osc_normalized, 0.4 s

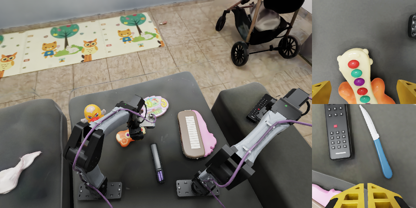R 211 -507 278, 29 -40 -87, -80 -60 1, 0. L 286 51 69, 7 -19 -98, -99 -13 -4, 72. Camera -109 -17 935, 54 -3 -84, -3 -100 1

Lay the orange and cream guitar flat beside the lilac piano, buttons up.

[0.000, 0.000, 0.000, 0.000, 0.000, 0.000, 1.00, -0.016, 0.074, 0.011, 0.044, 0.056, 0.171, -0.54]
